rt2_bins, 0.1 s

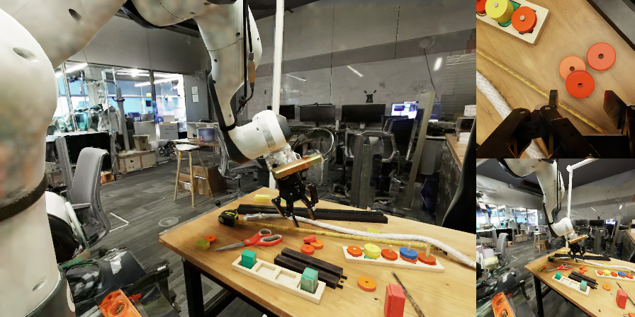R 619 74 63, 5 -45 -89, -86 43 -27, 47. Camera 65 -299 395, 62 76 -21, 77 -64 -3

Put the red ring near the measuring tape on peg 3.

0 127 126 125 128 128 128 109
